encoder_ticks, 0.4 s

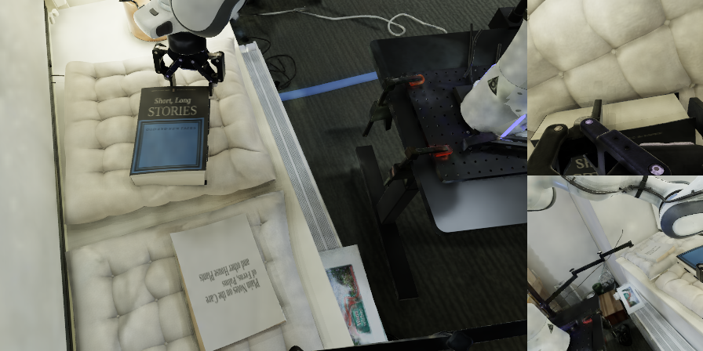R joints 5 37 -18 -99 29 135 -106, 672 -102 84, 6 17 -98, -97 26 -1, 78. Camera 589 486 749, -6 -47 -88, -99 13 0
2107,2470,1838,919,2381,3588,840,78

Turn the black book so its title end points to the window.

2071,2628,1892,1198,2319,3448,747,78
